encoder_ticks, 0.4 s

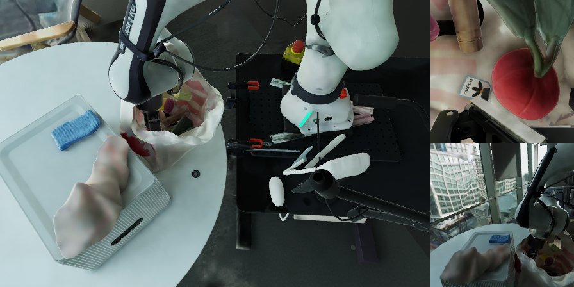R joints 18 17 -3 -143 60 160 -66, 454 134 59, 7 32 -94, -42 87 26, 88. Camera 243 514 777, 3 -45 -89, -100 -7 0
2256,2246,2018,426,2731,3869,1301,88

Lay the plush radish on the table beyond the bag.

2238,2296,2048,457,2799,3896,1236,88
